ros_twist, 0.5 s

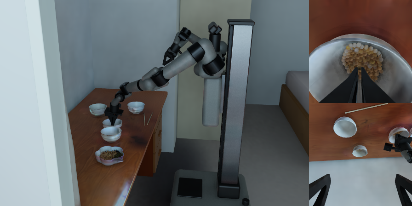R 272 -240 370, 55 7 -83, -1 100 8, 89. L 557 11 43, 13 -2 -99, -99 -1 -13, 5. Camera 70 1790 845, 12 -93 -34, -99 -13 0

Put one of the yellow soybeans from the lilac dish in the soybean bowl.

right_twist: {linear: {x: 0.000, y: 0.000, z: 0.000}, angular: {x: 0.00, y: 0.00, z: 0.00}}
right_gripper: {position: 0.089}
left_twist: {linear: {x: 0.000, y: 0.001, z: 0.000}, angular: {x: -0.01, y: -0.01, z: 0.01}}
left_gripper: {position: 0.011}
